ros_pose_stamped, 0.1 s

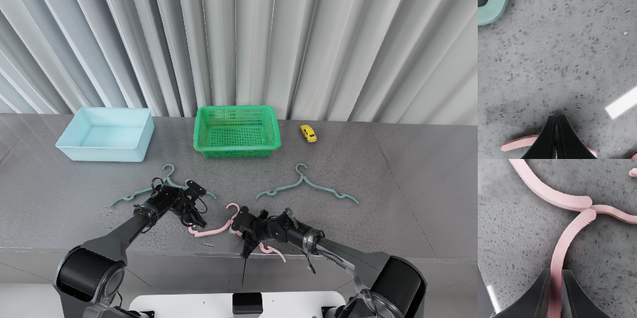R 243 -23 16, 24 40 -89, 88 -47 2, 9. L 314 160 14, 17 -15 -97, -60 -80 2, 0. Camera -47 16 788, 63 -3 -78, -2 -100 2
right_pose: {position: {x: 0.2428, y: -0.0230, z: 0.0156}, orientation: {x: -0.831, y: -0.503, z: -0.209, w: 0.112}}
right_gripper: {position: 0.0094}
left_pose: {position: {x: 0.3145, y: 0.1598, z: 0.0136}, orientation: {x: 0.943, y: -0.313, z: 0.104, w: 0.045}}
left_gripper: {position: 0.0000}

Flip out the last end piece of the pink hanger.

right_pose: {position: {x: 0.2428, y: -0.0230, z: 0.0156}, orientation: {x: -0.831, y: -0.502, z: -0.209, w: 0.112}}
right_gripper: {position: 0.0000}
left_pose: {position: {x: 0.2784, y: 0.1922, z: 0.0088}, orientation: {x: 0.959, y: -0.271, z: 0.075, w: 0.031}}
